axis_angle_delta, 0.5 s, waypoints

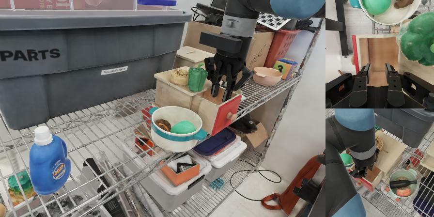R 631 -103 104, -1 0 -100, 100 5 -1, 27. Camera 360 371 346, 62 -60 -51, -65 -75 9

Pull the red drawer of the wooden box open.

position: -0.6 0.0 0.0; rotation: -0.41 -0.91 0.10 0.1; gripper: 3.5
